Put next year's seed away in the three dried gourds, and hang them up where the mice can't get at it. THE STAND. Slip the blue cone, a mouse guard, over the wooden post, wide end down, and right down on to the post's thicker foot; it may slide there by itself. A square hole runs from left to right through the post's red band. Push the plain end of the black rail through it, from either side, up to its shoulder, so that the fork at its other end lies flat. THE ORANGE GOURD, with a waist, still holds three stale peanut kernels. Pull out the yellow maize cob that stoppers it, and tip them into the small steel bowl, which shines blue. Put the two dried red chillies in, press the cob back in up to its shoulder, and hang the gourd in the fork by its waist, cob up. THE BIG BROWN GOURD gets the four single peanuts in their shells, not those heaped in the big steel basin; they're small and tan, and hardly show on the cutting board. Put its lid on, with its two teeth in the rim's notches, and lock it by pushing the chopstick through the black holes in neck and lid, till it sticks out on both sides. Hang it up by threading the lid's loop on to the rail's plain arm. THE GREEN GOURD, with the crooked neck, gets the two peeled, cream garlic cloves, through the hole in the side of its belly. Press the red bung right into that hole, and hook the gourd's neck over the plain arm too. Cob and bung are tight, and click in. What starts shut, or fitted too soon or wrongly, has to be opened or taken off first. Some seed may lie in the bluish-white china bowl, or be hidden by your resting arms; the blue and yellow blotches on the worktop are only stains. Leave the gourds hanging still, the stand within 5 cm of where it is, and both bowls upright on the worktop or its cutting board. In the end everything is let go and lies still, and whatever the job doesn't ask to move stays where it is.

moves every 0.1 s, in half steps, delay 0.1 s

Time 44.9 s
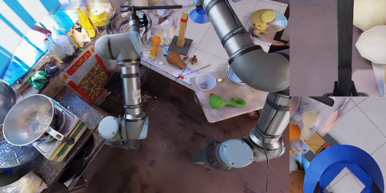C565 R564652458487594533594500535067 L458677514495500600501600500017

R373524579
R420516546
R456508524
R479502511
R490500505
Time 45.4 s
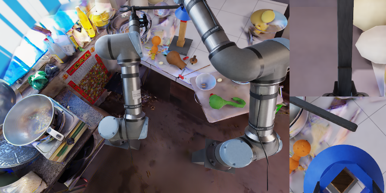C565 R546656470487594533594500535067 L458677514495500600501600500017

R495498502
hold
hold
R503498497
R505500498
